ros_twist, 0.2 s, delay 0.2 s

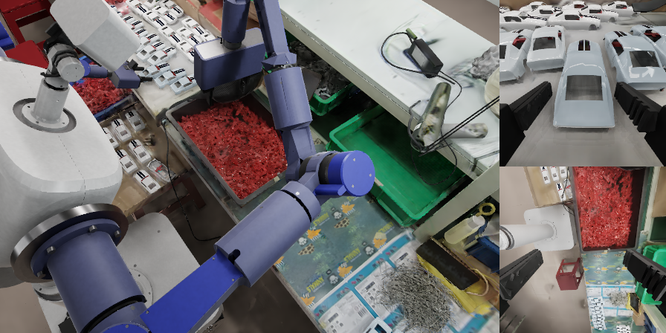R 407 -13 423, -9 9 -99, 99 -12 -10, 82. L 401 586 22, 84 -1 -54, -2 -100 0, 64. Camera 111 -485 1023, 31 40 -86, 80 -61 1

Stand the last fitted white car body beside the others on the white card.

right_twist: {linear: {x: 0.000, y: 0.000, z: 0.000}, angular: {x: 0.00, y: 0.00, z: 0.00}}
right_gripper: {position: 0.082}
left_twist: {linear: {x: -0.036, y: 0.007, z: 0.198}, angular: {x: -0.01, y: 0.00, z: 0.01}}
left_gripper: {position: 0.064}
